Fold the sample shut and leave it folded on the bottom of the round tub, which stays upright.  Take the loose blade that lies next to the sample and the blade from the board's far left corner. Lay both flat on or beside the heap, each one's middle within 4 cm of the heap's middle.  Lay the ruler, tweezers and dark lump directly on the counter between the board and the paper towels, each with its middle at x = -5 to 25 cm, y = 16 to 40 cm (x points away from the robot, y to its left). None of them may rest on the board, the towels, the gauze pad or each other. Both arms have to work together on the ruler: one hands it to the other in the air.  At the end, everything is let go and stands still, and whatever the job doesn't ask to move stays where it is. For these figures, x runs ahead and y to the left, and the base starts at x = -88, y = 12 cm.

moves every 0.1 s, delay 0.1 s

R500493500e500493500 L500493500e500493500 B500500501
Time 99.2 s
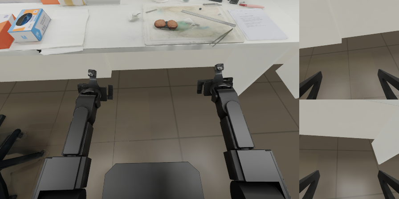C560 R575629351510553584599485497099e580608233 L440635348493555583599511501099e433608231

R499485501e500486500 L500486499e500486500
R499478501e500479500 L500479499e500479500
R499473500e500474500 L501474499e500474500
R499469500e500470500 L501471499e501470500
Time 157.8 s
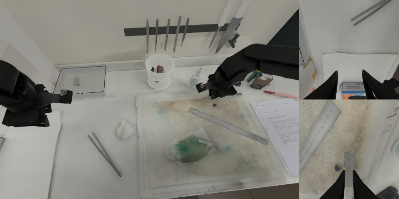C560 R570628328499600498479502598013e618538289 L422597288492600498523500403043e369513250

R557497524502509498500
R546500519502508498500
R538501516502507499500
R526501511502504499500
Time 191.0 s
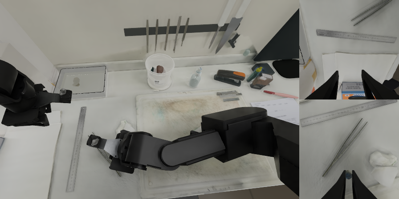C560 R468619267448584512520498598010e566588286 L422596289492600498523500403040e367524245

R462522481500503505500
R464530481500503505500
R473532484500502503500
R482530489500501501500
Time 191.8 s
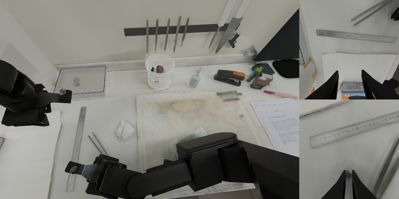C560 R450636256441579514523500597010e551600272 L422596289492600498523500403040e367524245

R498498503500501501519
R498498502500500501519
R498498502500500501512
R499499502
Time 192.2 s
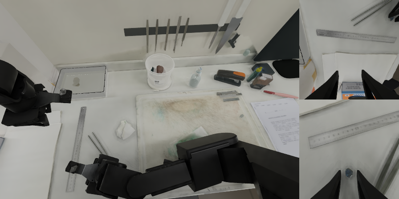C560 R450636256440579514523500597027e551600272 L422596289492600498523500403040e367524245

hold
hold
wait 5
R500493500
R500487500
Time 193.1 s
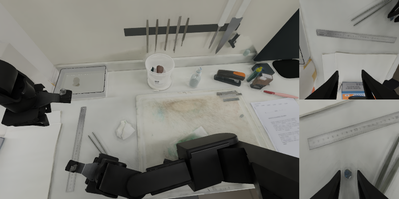C560 R449636257440579514523500597027e551600272 L422596289492600498523500403040e367524245

R505471500
R509455501
R520449504501499504500
R533453508502500503500
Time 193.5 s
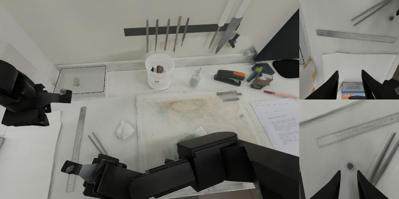C560 R452627255442580513523501597027e553599273 L422596289492600498523500403040e367524245

R536464508e532493509
R528468504501499503500e526493507
R517475503501499503500
R512482503
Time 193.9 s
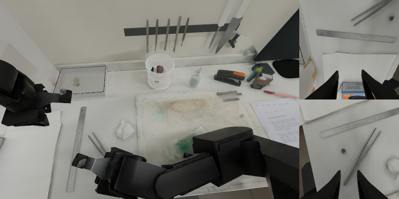C560 R463616257442580513524501597027e561597276 L422596289492600498523500403040e367524245

R506489504
R504493504
R502495504
R502495504
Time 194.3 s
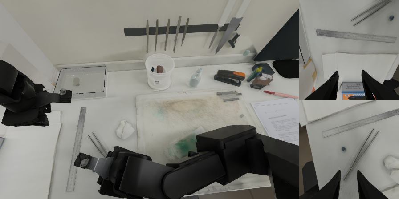C560 R466613257441579513523501597027e563596277 L422596289492600498523500403040e367524245

R502495504
R502495504
R502497503
R502498501
hold
